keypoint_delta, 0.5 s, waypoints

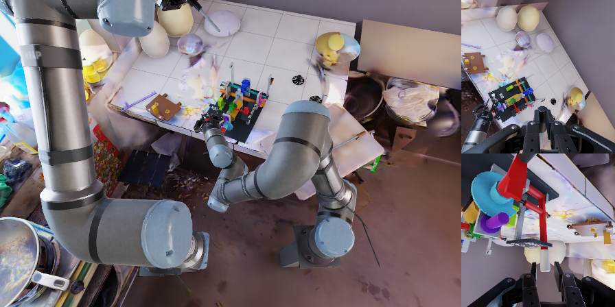R -127 897 663, -26 39 88, -94 11 -33, 29. L -104 354 611, 17 79 59, 73 -50 46, 13. Camera 1068, -2 89 47, 100 2 0

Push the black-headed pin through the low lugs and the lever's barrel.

R488522540503494502495498499 L500500500491506494509493506
